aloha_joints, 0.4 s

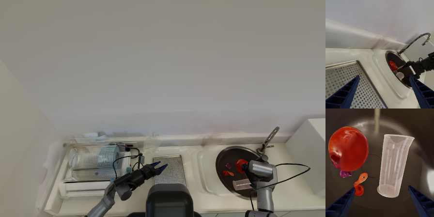R joints -20 -59 -14 -73 -52 86 -31, 373 -570 -2, 24 -14 -96, -94 -26 -20, 93. L joints -16 46 -22 -127 62 27 62, 408 5 181, 58 -80 -14, -54 -51 67, 89. Camera -86 -21 1191, 69 1 -72, -2 -100 -3
[-0.285, 0.800, -0.379, -2.223, 1.074, 0.476, 1.083, 0.86, -0.357, -1.027, -0.236, -1.270, -0.908, 1.503, -0.533, 0.90]

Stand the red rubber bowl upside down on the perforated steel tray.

[-0.333, 0.731, -0.411, -2.176, 1.047, 0.477, 1.084, 0.85, -0.384, -1.013, -0.219, -1.199, -0.895, 1.490, -0.522, 0.90]
